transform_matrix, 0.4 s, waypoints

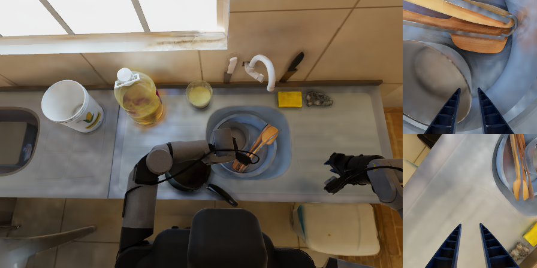R 308 -437 110, 18 17 -97, 70 67 24, 30. L 408 -49 -66, 17 -8 -98, -88 43 -19, 28. Camera 150 -15 1054, 29 7 -95, 2 -100 -7
right matrix: -0.688 0.704 0.176 0.308 0.726 0.667 0.168 -0.437 0.000 0.243 -0.970 0.110; gripper: 0.030
left matrix: -0.439 -0.883 0.168 0.408 -0.899 0.432 -0.078 -0.049 -0.004 -0.185 -0.983 -0.066; gripper: 0.028

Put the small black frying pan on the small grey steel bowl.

left matrix: -0.430 -0.887 0.169 0.395 -0.903 0.421 -0.085 -0.033 0.004 -0.189 -0.982 0.052
